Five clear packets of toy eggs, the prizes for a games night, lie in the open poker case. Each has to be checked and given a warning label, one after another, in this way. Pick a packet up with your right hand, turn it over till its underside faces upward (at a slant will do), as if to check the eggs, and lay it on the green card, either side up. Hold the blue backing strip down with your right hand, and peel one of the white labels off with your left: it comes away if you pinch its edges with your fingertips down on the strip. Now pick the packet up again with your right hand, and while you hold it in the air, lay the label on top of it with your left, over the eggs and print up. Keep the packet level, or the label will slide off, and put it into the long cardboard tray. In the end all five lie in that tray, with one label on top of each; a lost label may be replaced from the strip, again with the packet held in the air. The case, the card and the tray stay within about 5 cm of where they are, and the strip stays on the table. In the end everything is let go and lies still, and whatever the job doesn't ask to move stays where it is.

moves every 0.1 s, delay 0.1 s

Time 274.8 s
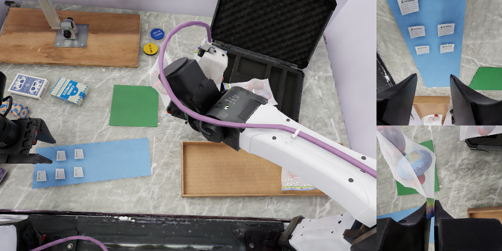C565 R501639326482569570593534490005 L429655293507600499495502600046

R468520506475498515500
R467520506475497516500
R467519506475497516500
R467519506475497516500
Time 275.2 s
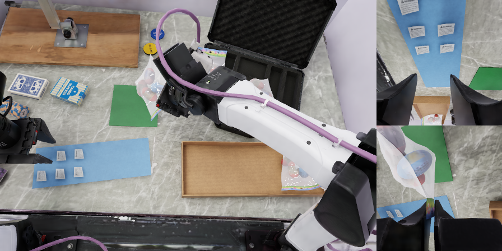C565 R493650328471582549588543481005 L429655293507600499495502600046

R470517506477498514500
R477510504483498511500
R483508502488498509500
R488505502492499507500
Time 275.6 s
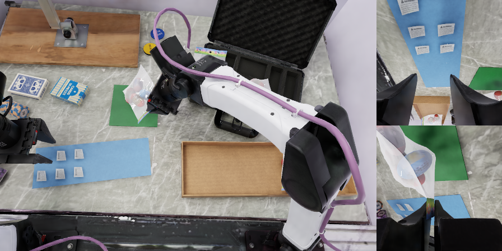C565 R485659329461587530584547472005 L429655293507600499495502600046

R490504505494499506500
R492500508497500505500
R493499511500500504500
R493496512502500504500
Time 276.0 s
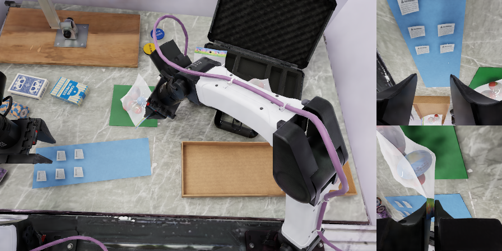C565 R484664327459589521583546468005 L429655293507600499495502600046

R493497512503500504500
R495500512503500504500
R496502511503501503500
R497504510503501503500
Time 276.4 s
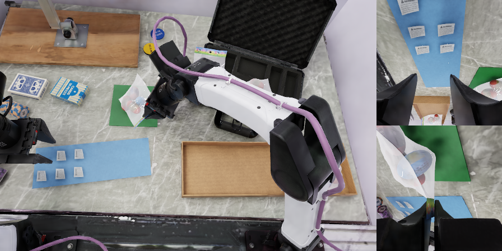C565 R482665328457588521582548469005 L429655293507600499495502600046

R499506508
R501506507
R501504506
R501502507
